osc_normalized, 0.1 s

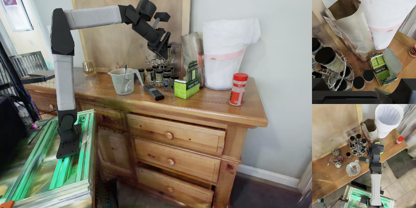R 474 128 197, 77 17 -62, 15 -98 -9, 50. Camera 207 -587 340, 25 85 -47, 95 -32 -7

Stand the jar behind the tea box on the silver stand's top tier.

[0.010, 0.008, -0.020, -0.014, 0.024, -0.034, -0.37]
